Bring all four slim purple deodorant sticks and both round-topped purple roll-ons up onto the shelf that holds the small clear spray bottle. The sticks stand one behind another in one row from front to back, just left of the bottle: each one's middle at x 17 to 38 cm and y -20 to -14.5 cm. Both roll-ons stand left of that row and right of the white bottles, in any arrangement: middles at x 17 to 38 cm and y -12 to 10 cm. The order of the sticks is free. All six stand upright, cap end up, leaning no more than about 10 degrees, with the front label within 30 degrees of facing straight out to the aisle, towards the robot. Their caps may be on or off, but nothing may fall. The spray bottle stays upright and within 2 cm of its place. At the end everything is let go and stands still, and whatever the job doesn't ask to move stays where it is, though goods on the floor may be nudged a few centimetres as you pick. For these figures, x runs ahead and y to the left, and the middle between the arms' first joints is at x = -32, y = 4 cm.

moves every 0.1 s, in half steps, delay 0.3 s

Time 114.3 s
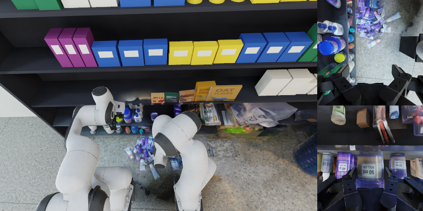C556 R511797393513535593401502513052e519658321 L432736374502600503504503400085e433655253

R507514561508502499490
R512518566
R508512540
R503510527
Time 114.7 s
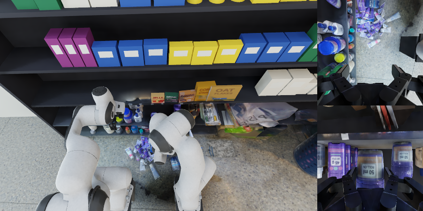C556 R512795404513522597401500514052e514663327 L432736374502600503504503400085e433655253

R504512524
R508516533
R508516529
R504510522
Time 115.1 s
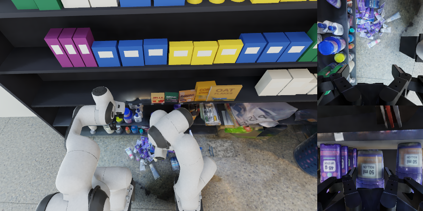C556 R513798413514521597401499514052e513667332 L432736374502600503504503400085e433655253

R503506514
R504508511
R505510513
R503510516
